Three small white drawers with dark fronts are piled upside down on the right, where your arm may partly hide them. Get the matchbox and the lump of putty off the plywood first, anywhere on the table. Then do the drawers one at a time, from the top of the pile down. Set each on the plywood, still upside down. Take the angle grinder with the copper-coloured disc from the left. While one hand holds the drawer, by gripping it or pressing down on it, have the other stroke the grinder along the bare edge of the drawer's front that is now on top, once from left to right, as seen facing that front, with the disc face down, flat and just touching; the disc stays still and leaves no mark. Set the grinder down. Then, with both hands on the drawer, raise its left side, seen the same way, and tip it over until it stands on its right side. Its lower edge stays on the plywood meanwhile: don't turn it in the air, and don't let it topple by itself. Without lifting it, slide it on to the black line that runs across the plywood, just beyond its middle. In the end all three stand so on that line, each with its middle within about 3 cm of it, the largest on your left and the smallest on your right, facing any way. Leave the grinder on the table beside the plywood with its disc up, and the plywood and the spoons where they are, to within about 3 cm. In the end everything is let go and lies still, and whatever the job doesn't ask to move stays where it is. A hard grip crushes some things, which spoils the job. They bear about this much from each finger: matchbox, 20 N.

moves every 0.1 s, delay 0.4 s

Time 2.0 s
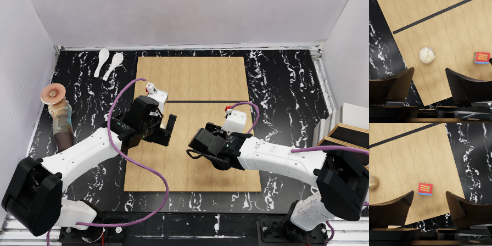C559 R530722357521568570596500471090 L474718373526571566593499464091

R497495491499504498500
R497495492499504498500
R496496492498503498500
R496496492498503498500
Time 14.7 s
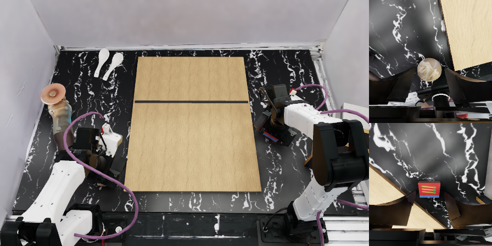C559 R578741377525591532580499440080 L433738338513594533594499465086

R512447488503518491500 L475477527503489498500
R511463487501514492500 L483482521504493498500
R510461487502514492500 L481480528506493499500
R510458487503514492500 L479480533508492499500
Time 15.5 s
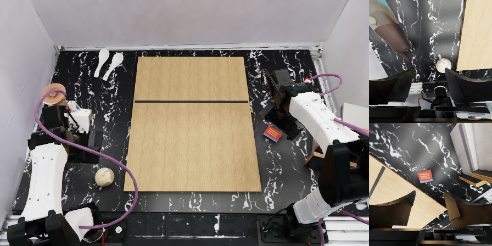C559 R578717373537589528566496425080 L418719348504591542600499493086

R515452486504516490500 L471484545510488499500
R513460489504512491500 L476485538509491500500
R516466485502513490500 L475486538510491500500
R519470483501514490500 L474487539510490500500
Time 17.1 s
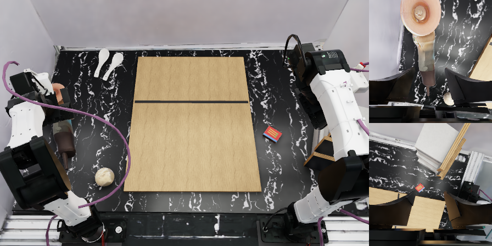C559 R596684364563577511520497402080 L391717383490583556596492528086

R526491485502506491500 L492489508504498503500
R524490487502505491500 L495495504502498502500
R520490490502504492500 L497500501
R518490491502503493500
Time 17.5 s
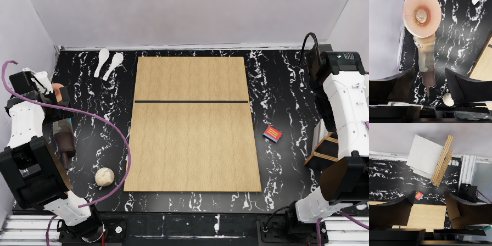C559 R606683360567574503508497400080 L391716384489581557595492529086

R517490491501502493500
R516491491501502493500
R515490491501501493500
R514491491501502493500
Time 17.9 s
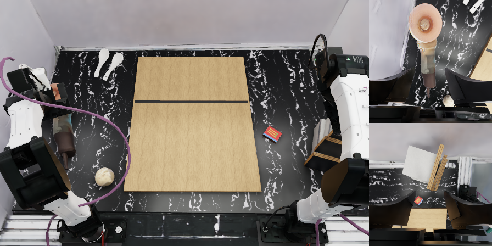C559 R611682357569572499501498400080 L389714385486580559595494530086

R512491492501501493500
R509491493500500493500
R507491493500499494500
R506490493500499494500
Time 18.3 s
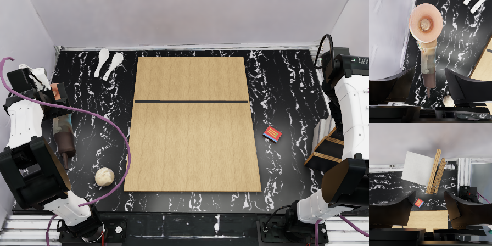C559 R614682356570571497498499400080 L389714385486580559595494531086

R506491494500499494500
R506491494500500494500
R505492494500500495500
R504494496500500497500
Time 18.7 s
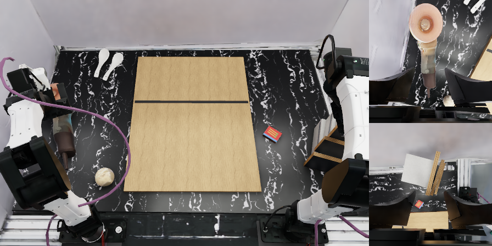C559 R616682356571571497497499400080 L389714385486580559595494531086

R502498498
hold
hold
hold
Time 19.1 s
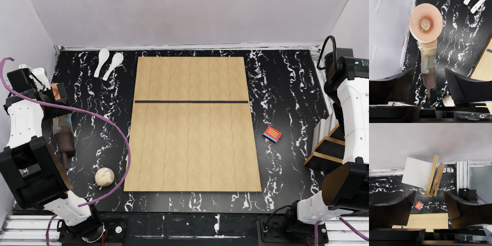C559 R617681355573568497497500400080 L389714385486580559595494531086

hold
R506510500500507502462 L498514500495501494500
R513518501500515504462 L497527501489502489500
R520526500501520505474 L496539500485503483500
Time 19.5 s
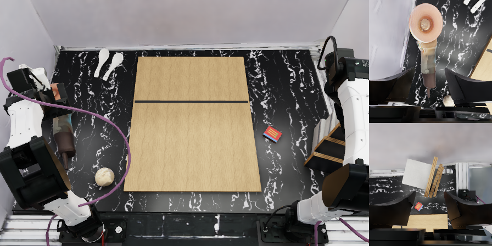C559 R617680354574567498497500400080 L389714385486580559595494531086

R520530502501520505500 L501542497483504481500
R512524503503514505500 L507530493487505484500
R507519503504510504500 L511522493490505488500
R504517504504506504500 L513516494492505491500
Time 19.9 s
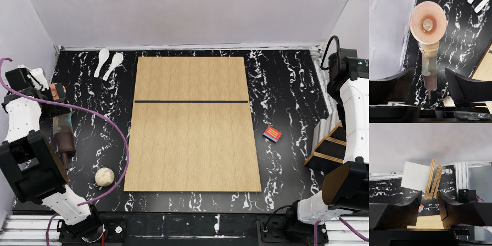C559 R620681354574567492490499400043 L386718387489583555594491532086

R505517504504505504500 L512515496493505492500
R503516505503504504500 L510515496494505493500
R501512506503503504500 L511514495495505494500
R498509507503501504500 L511510495496504495500
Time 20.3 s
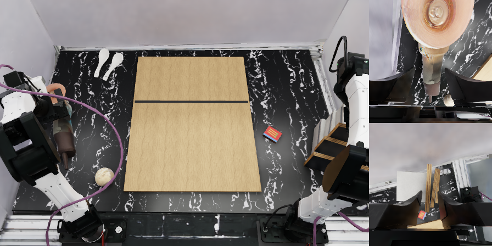C559 R626687352571568481477497403042 L385730387501590544592483534086

R496508506502501504500 L511508496497504496500
R496508505502501504500 L511509497497504496500
R496507505502501504500 L511510497497504496500
R496507505502501504500 L511511498497504497500
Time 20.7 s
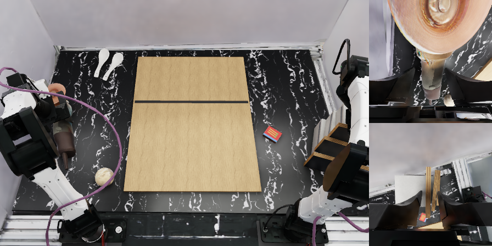C559 R628689352571568480473499404042 L386735387505592540592481534086

R496507504501501504500 L511508498497504497500
R497505503 L511504499498504498500
R499503502 L510502498499504498500
L509501498499504498500
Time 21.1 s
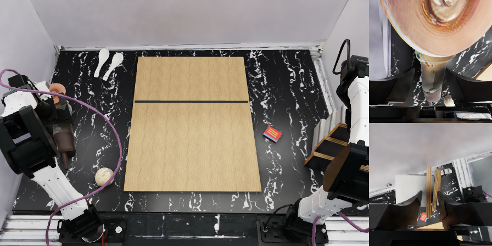C559 R628690352570569480473499404042 L386737386506592538592480534086

L509501498499504498500
L509501498499504498500
L509501498499503498500
L509501498499503498500
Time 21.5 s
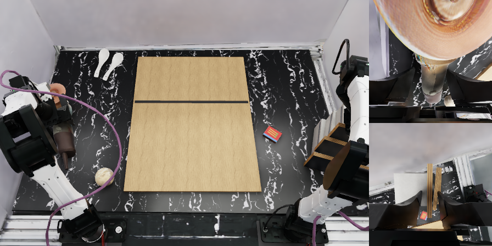C559 R627691353568571480473499404042 L386738386506593537592480534086

L508501497499502498500
L506501497
L503502496
L502501496
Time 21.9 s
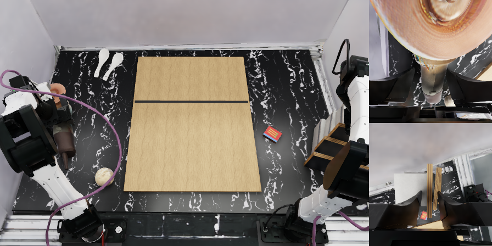C559 R627691353568571480473499404042 L386738386507593537592480533086

L501502497
L501501497
L500501498
L500501498
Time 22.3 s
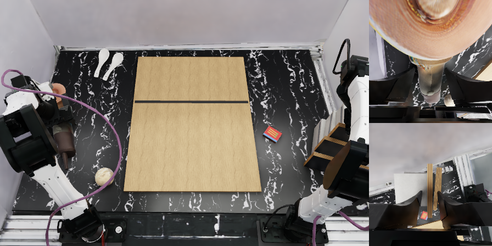C559 R627691353568571480472499404042 L388738387509593537592479532086

hold
hold
hold
hold
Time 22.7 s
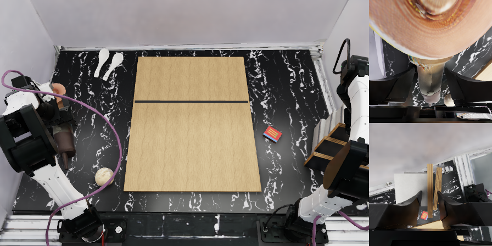C559 R627691353568571480472499404042 L388738386509593536592478532086

hold
L499499501500500500460
L499499501500500500460
L499499501500500500460
L497499500500500501460
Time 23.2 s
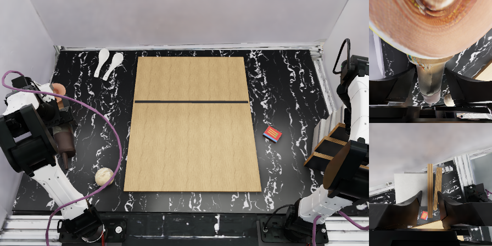C559 R627691353568571480472499404042 L388739386510593536592478532086

L498499500500500501460
L498499501500500501460
L502484502500493501490
L505468503500486501490
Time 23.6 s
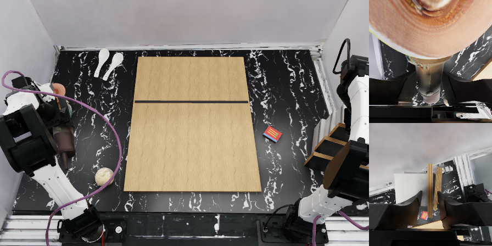C559 R627691353568571480472499404042 L389739386510593536592477531062

L506463504500478501490
L508457506501471500490
L508456508503468501490
L506456509505466501490
L505458511507465502490
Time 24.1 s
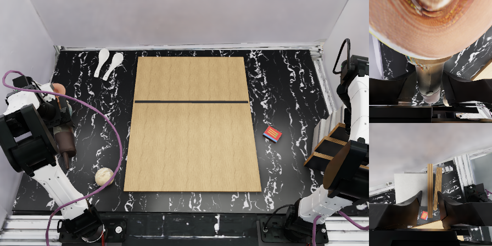C559 R627691353568571480472499404042 L389739386509593535591478535062

L503458515510464503490
L502459517512464505490
L502459519513464505490
L501459521514465506490
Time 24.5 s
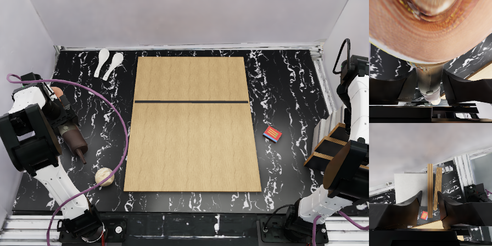C559 R627691353568571480472499404042 L393738384502596527580482557062

L500459523514465507490
L499459523515465507490
L499459523515465507490
L498459522515464507490
